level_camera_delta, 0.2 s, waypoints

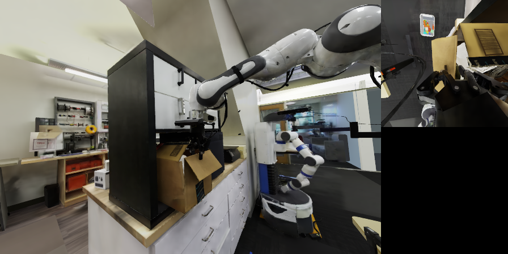R 25 116 585, -7 100 1, -78 -6 63, 42. Camera 370, 0 -5 100, 100 5 0

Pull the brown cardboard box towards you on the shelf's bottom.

R502508503505498499499
